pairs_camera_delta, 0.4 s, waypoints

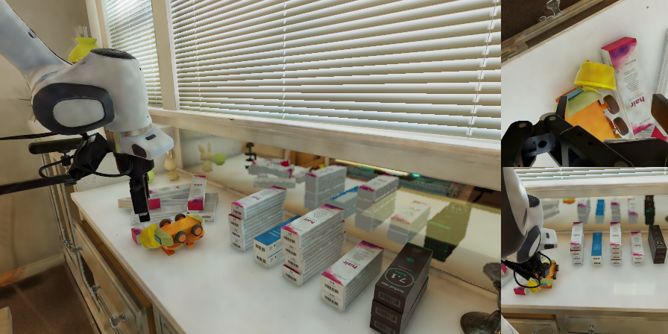R -248 98 654, -4 85 53, -30 -51 80, 81. Camera 388, -2 -96 -28

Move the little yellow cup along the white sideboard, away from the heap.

position x=-8 y=+1 z=-7 rotation rx=+0.5 ry=+0.3 rz=+0.6 grip=+1
